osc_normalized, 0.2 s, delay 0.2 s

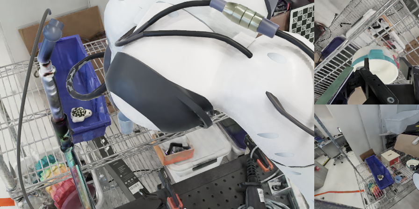R 554 10 93, 31 -25 -92, 63 77 0, 56. Camera -109 351 856, 64 -26 -73, -38 -93 0

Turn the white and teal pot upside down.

[0.001, 0.002, 0.000, 0.000, 0.000, 0.000, -0.26]
